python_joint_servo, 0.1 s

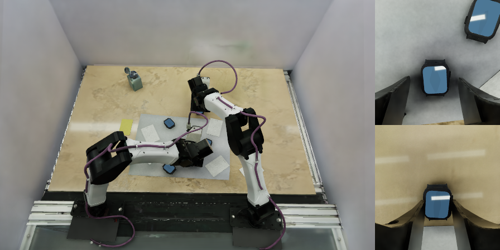R joints 29 133 105 -30 17 25, 492 -74 23, 57 -1 -82, -2 -100 0, 41. L joints -64 112 71 -28 -29 -51, 231 -36 26, 57 -7 -82, -13 -99 0, 69. Camera -156 -34 966, 50 1 -86, 6 -100 2
right.servo_j([0.502, 2.327, 1.825, -0.516, 0.295, 0.432])
right.gripper.move(0.041)
left.servo_j([-1.115, 1.948, 1.239, -0.486, -0.514, -0.887])
left.gripper.move(0.069)

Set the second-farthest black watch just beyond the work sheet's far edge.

right.gripper.move(0.036)
left.servo_j([-1.113, 1.959, 1.250, -0.490, -0.508, -0.887])
left.gripper.move(0.070)
